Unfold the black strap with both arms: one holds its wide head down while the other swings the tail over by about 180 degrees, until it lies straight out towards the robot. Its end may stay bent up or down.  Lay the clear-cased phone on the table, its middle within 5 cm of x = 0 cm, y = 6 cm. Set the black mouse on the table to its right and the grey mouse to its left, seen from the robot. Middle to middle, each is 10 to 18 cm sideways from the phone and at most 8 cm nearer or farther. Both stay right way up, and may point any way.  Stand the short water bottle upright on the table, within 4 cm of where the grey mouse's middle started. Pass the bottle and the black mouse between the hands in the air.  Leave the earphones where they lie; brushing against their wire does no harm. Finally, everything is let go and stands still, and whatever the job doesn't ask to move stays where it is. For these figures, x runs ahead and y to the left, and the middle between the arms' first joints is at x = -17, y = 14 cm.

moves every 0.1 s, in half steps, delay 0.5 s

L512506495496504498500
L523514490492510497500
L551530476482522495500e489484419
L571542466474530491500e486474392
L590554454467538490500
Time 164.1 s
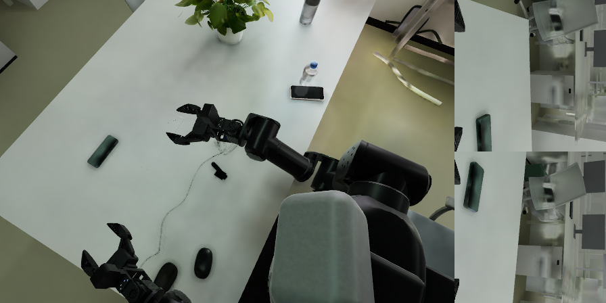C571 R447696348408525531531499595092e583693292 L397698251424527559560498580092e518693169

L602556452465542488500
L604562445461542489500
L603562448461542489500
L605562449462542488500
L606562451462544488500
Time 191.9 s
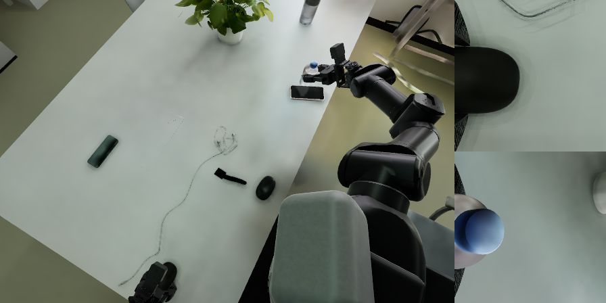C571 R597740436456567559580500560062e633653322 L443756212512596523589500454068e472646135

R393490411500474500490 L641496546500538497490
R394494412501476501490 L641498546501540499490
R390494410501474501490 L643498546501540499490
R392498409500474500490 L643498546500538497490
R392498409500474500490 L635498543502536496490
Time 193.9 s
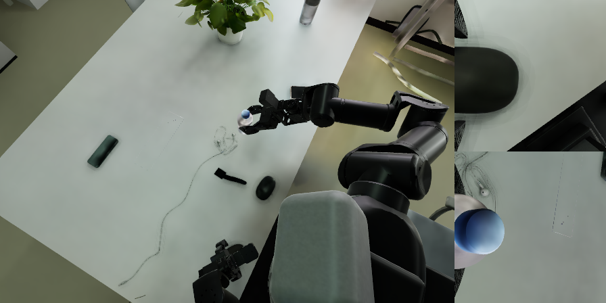C571 R513727360429567519525500597062e634653321 L508756231523597511545500411086e472662150

R405492389500474503490 L439410555515472492500
R404486387500474506490 L421412576519460491500
R406488386500474506490 L405412585522456491500
R408490386500474503490 L410412586522458488500
R412490390499476501490 L403414584522456488500
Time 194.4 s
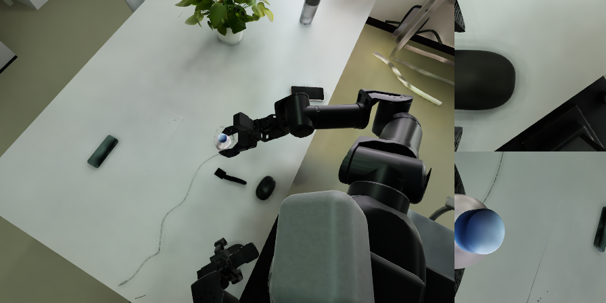C571 R491728334427568501502500600062e619659329 L507748232525596512547499412092e472660149

R416488398500476503490 L406412587522456488500
R432490416500480503490 L409412587522456488500
R446492430500486503490 L412412587523456487500
R463494455499492501490 L418418585522458486500
R478496469499494501490 L420426582521458487500
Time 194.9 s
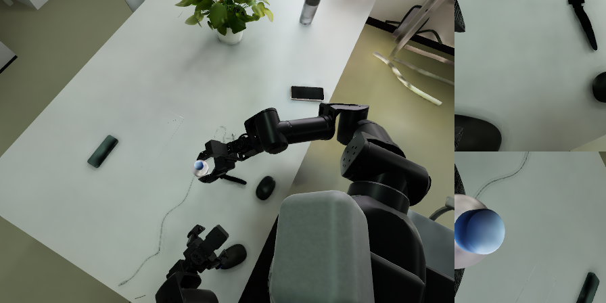C571 R470728306428568485480500598062e598672328 L490727250527590535574504432092e471658148

R489498488 L436446576518466490500
R495496494 L451462565513476491500
R497496497 L469480544507486493500
R497496497 L479486530506490497500
R497496497 L489492515504494499500
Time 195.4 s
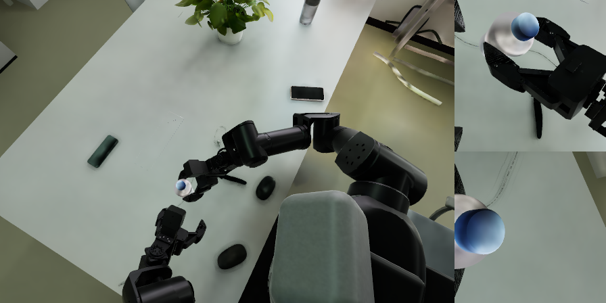C571 R457727289430567476468500595062e581678325 L469707271519578559594503466092e472665157

R497496497 L497496505
hold
hold
L496496501
L496496501
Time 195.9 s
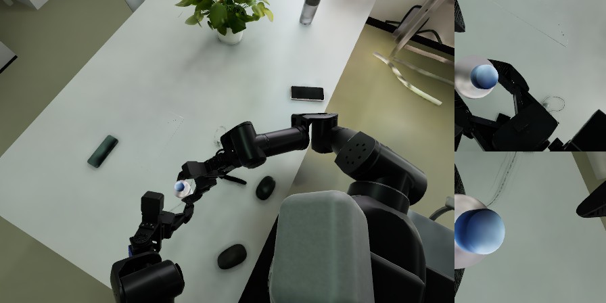C571 R456727288430567475467500594062e580678325 L460701283513572568598500482092e473670168

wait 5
L502510509499500501491
L503522519499500501491
L508538533499502499476
L509548540499502499479
L510540532499500499479
L509526522499500499488
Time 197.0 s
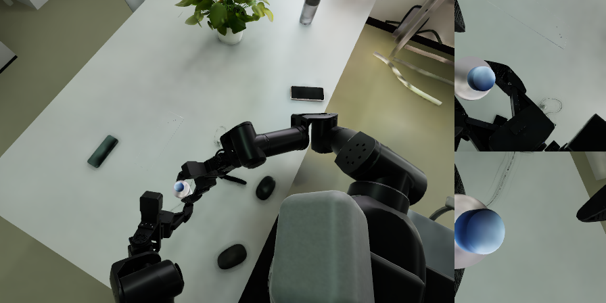C571 R456727288430567475467500594062e580678324 L459701283512572569598500483092e474671169

L504514510500500500494
L504508504
L501502501500500500460
L501502501500500500460
L503502500500500500460
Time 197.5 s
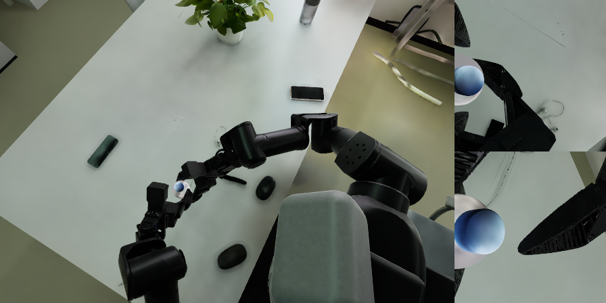C571 R456727288430567475467500594062e580678324 L460709290512572568598500482064e475673173

L501502501500500500479
L500502500500500500482
L500502500500500500482
L500502500500500500482
hold
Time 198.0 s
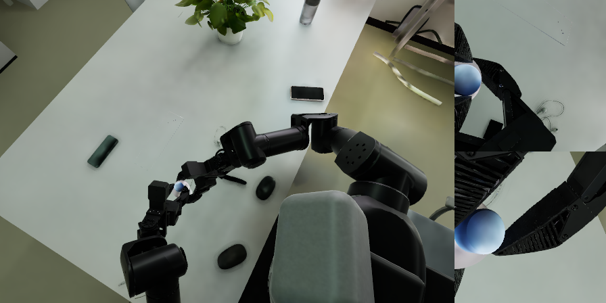C571 R455727288430567475467500594062e580678324 L460710291513572568598500482033e476673174

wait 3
R500500500500498500531
R500500500500498500531
R500502500500500500526
R504508507501502499512 L501496501
R504508504 L501496501
R501504504 L501496501
R501502504
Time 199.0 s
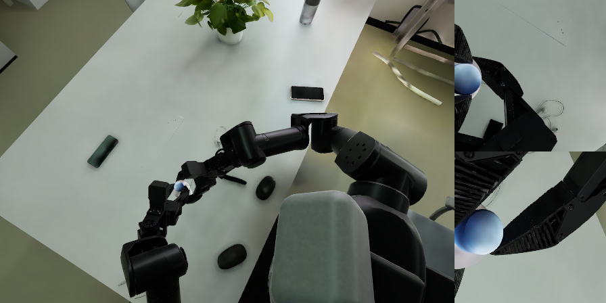C571 R455726288430566474466500594073e580678325 L460710291513572568598500482032e476673174

hold
R512496508
R525490510
R553476523
R575468532
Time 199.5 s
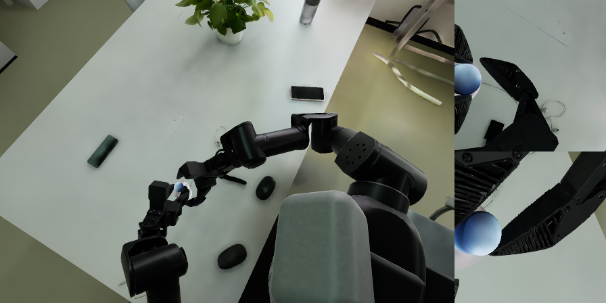C571 R455726288430566475466500594093e581677325 L460710291512572568598500482032e476673174

R594474560503502495500 L495500486500498500490
R603482576502504490500 L493500471500494500490
R600496596502508487500 L484506434500488500490
R592508603504510486500 L480506405499484499490
R588514607504510483500 L469508375497478500490
R588516607504508483500 L466506364499476501490
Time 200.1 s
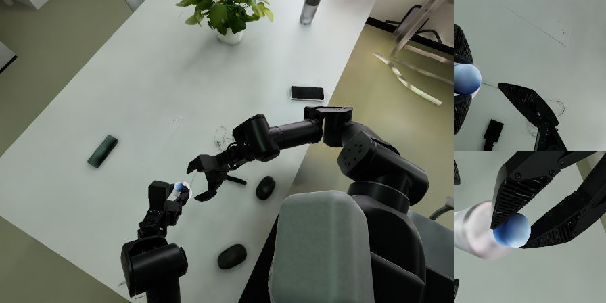C571 R468722293430567475466500594093e591673329 L460710291513572568598500482032e476673173

R590516610505510485500 L467508355499474501490
R593518607504510483500 L467508355499474501490e565478377
R595520603502508482500 L467506355497476500490e570466383
R598518603504508483500 L463506354497476500490
R601518600505510485500 L467506358499476501490
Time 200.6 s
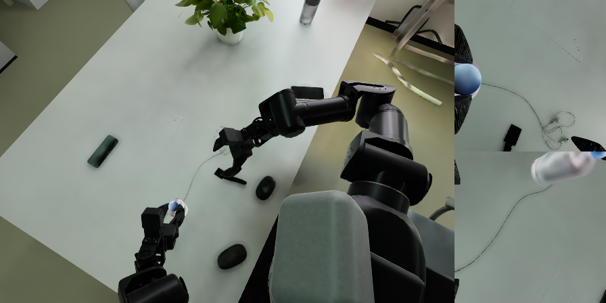C571 R491722317438576481473502596093e611656337 L456710271504571570600500494032e483675157

R602518596502512485500 L471508360497476500490
R605518594502512485500 L474518378497478500490
R604516595504510483500 L476524398497480500490
R607516589504510483500 L489544437499488499490
R606514588504510483500 L493558466
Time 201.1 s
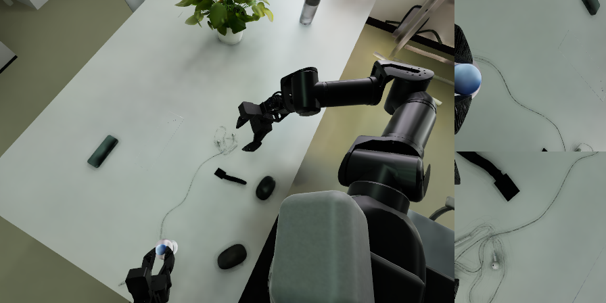C571 R514727343448584487479502598093e623641337 L448710237490571570599500515032e500670130

R610516584502512485500 L504552486
R610514584502510485500 L506540492
R613516581504510483500 L503526497
R615514580504510483500 L503524497
R615514577502510485500 L501516499499500499540
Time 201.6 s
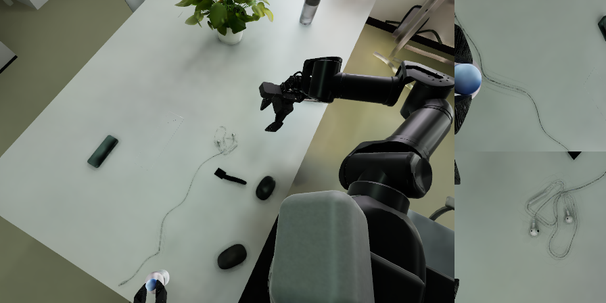C571 R541731366460591493487502599093e632638332 L442715215479571567596501528032e518666119

R616516579502512485500 L501508499499500499540
R616516579504510483500 L500504497499500499540
R616514579504510483500 L502506496499500499537
R611516570502510485500 L505498488499500499525
R604516568502508485500 L507492478499498499515
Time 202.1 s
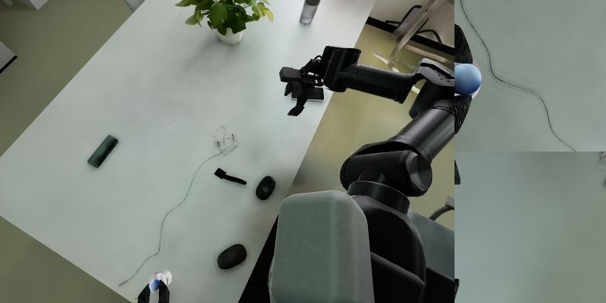C571 R568735386473596498495501600093e635635330 L443722214480571567596500528034e520666119

R585512556502506487500 L520468477499498499506
R570508545502506490500 L532450479
R545506529500504494500 L534448502
R527504518499504496500 L534462520
R510502508 L527476524
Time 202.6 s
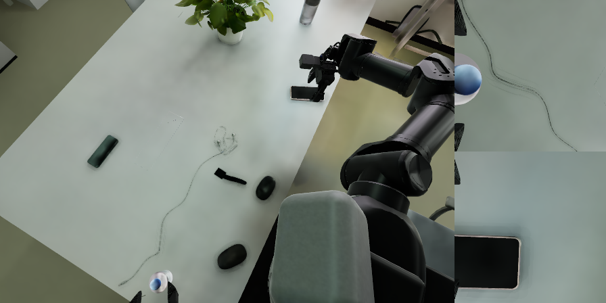C571 R597738405486599503503498600093e632634333 L443722213480571567596500528089e521666119

L517484519
L508496509
L505500503
hold
hold
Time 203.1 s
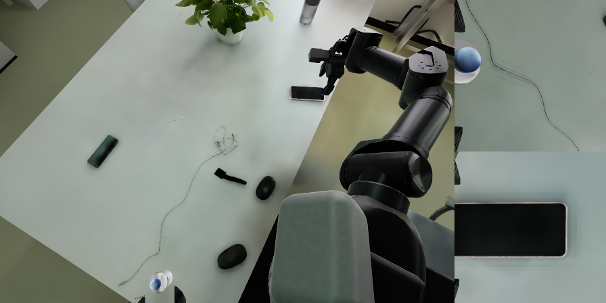C571 R610740414493600504507496600093e627633337 L450712213480572566596499529092e524664117

L501504499
L501504499
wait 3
R489508499
R477518502
R462532502
R453542502
R463548501
R477552502
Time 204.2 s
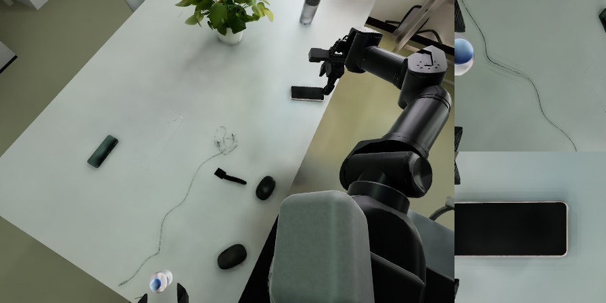C571 R609740414493600504507497600093e626634338 L452710215480572567596500529092e524665118

R487544501
R487536498
R494522503
R497518500
R497510500
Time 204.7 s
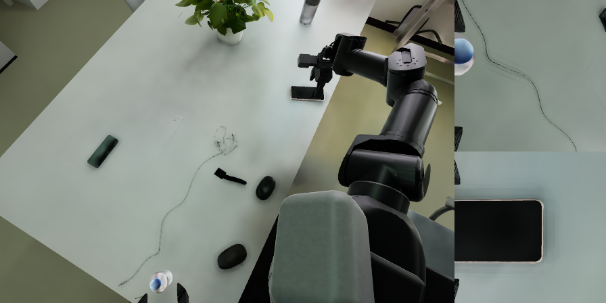C571 R601750415494600504507497600093e619636342 L452710215480572567596499529092e524665118

R499506499
R500504500500500500460
R501504499500500500460
R500502497500500500460
R500502497500502500470
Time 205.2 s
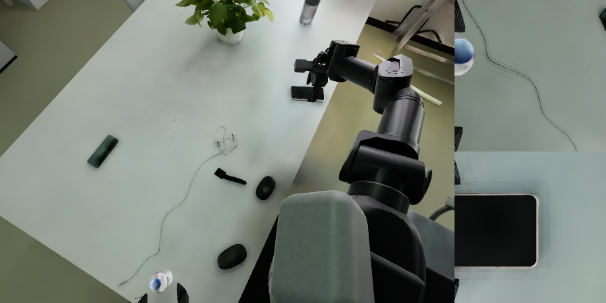C571 R600756415493600504507497600093e615644341 L452710215480572567596499529092e524665118

R500502497500502500470
R499502499500500500470
hold
hold
hold
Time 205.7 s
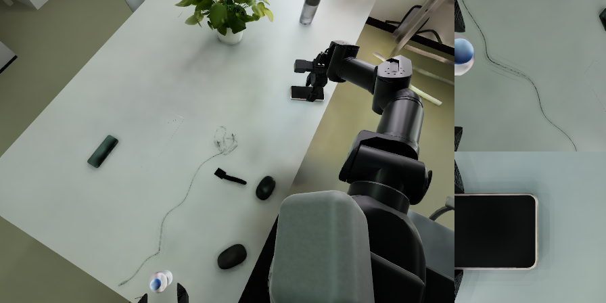C571 R600757415493600504507496600076e615644341 L452710215480572567596499529092e524665118

hold
R501488499
R501474499
R499456499
R494444503
R489452491
R484462482
R464472457501502499490
R442476442501506501490
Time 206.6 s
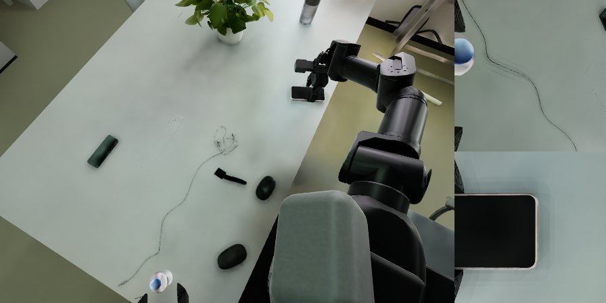C571 R599754413493600503508497600076e617641341 L452710215480572567596499529092e524665118

R415480420500506503490
R400482410500506503490
R391486399500506503490
R392486401501506504490
R394486399501504504490
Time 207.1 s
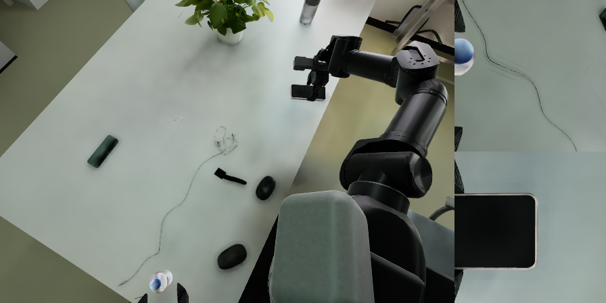C571 R594745405495600504511497599076e624633339 L452710215480572567596499529092e524665118

R401486401500506503490
R414488416500504503490
R424488431501504504490
R442490444
R449492449501502504490e479532497
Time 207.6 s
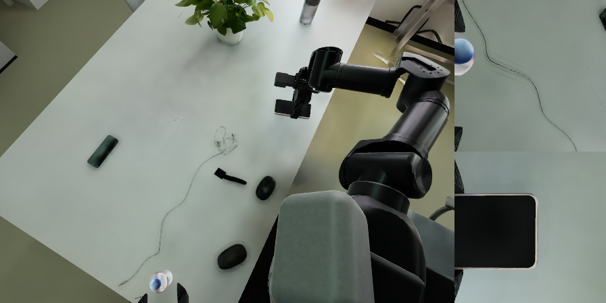C571 R574743383495600505519496598076e627637336 L452710215480572567596499529092e524665118

R456492454501504504490e480506510
R463494453
R465494449500504500490
R464496441500506500490e478512506
R461496433500506500490e484496512
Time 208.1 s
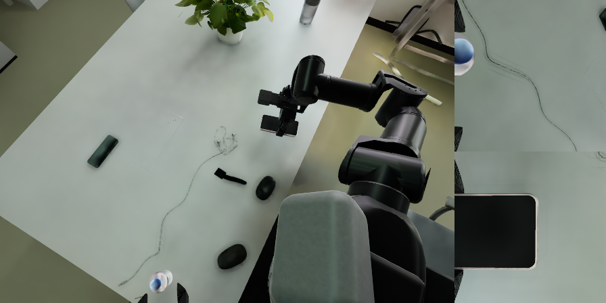C571 R557742363495600505524497597076e622651333 L452710215480572567596499529092e524665118

R463498423499506499490
R460500399499506499490
R457500380501506499490e478506509
R459502365499506499490e476520500
R466502364499504499490
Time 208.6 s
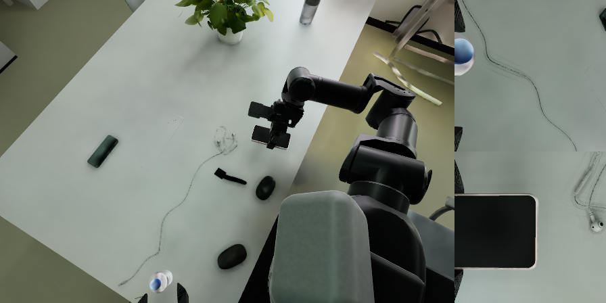C571 R547740348494600506529496596076e617655334 L452710215480572567596499529092e524665118

R468502365499506501490
R469502364497506503490e469554471
R477502384497504500490e466540480
R481500404500502500490
R480500418500504500490
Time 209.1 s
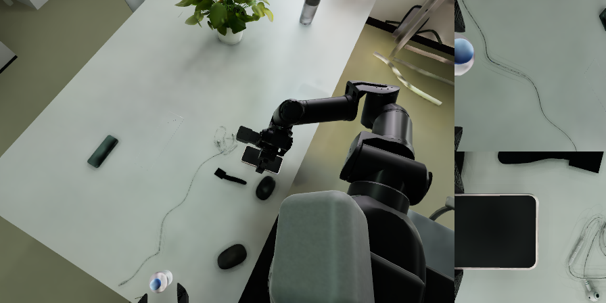C571 R537741321495600507536495593076e612658335 L452710215480572567596499529092e524665118

R486500424e439488531
R488500436501500501490
R488500436501502501490
R485502430e408488523
R486504427500500500490
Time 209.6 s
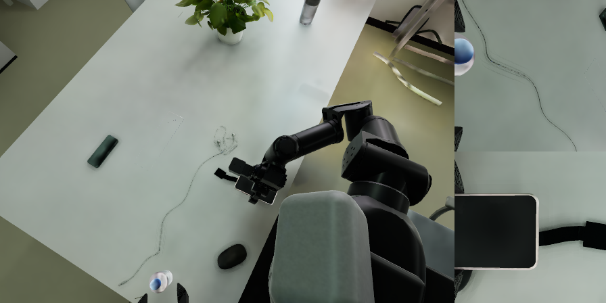C571 R530741292496600506543496590076e603669330 L452710215480572567596499529092e524665118

R485522435501500501490
R487540444503500500490e443526473
R497552470
R500552492
R501542504
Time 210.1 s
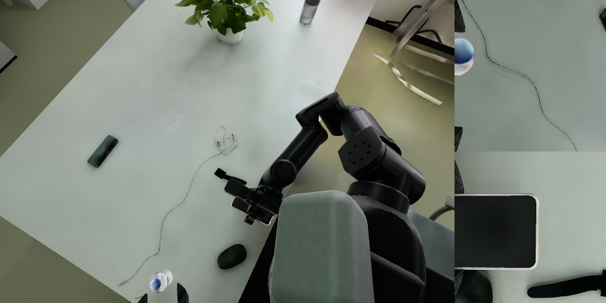C571 R527742274496600506547497588076e586668335 L452710215480572567596499529092e524665118

R501528501
R500520500e487492506
R500518503e484490509
R498510504500500500517
R498502504500500500517
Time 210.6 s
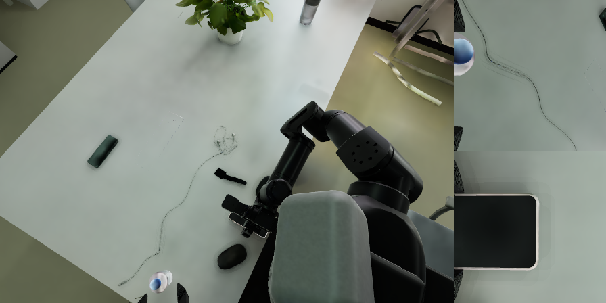C571 R525753265496600507547496588076e575671331 L452710215480572567596499529092e524665118

R500500503500500500516
R500500503500500500508
hold
hold
hold
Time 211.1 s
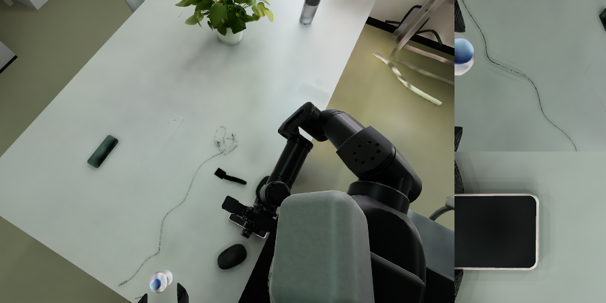C571 R525756265496600506547496588080e573671331 L452710215480572567596499529092e524665118

hold
R500486500
R500472500
R494440505501500501500
R491416511501498504500
R481414517502486509500e478454536
R476426524505478512500e474444540
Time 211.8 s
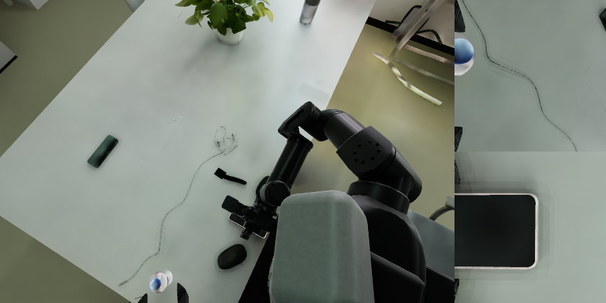C571 R525756265496600506547496588092e573670332 L452710215480572567596499529092e524665118

R479450524504482510500
R488470516503488506500
R495486507503494503500
R497494503e491490505
Re491490505
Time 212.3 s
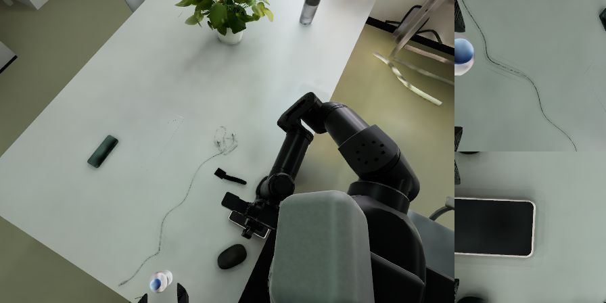C571 R524740267493599507541497591092e571665336 L452710215480572567596499529092e524665118

hold
hold
hold
hold
hold
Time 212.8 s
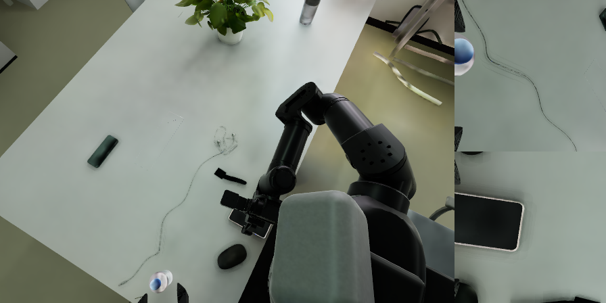C571 R522734270488599508534496594092e569659340 L452710215480572567596499529092e524665118

hold
hold
hold
hold
hold
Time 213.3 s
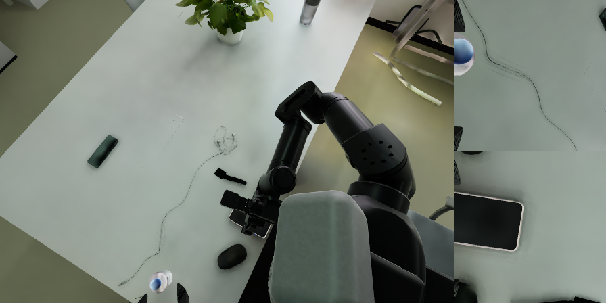C571 R522734270488599508534496594092e568659341 L452710215480572567596499529092e524665118

hold
hold
hold
hold
hold
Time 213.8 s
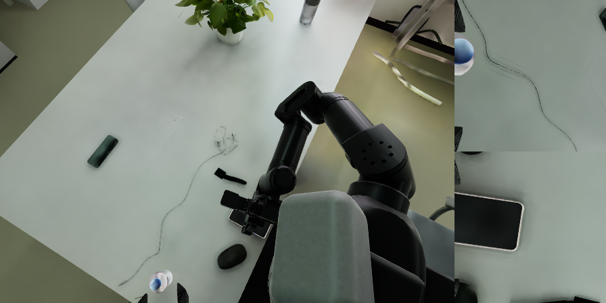C571 R522734270488599509534496594092e568659341 L452710215480572567596499529092e524665118

done
